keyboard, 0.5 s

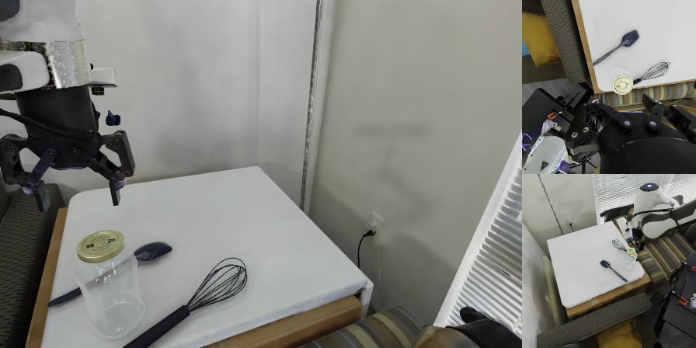R -241 248 370, -1 100 0, 97 0 24, 87. Camera 492, 2 45 89, 100 -4 0

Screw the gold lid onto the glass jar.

-
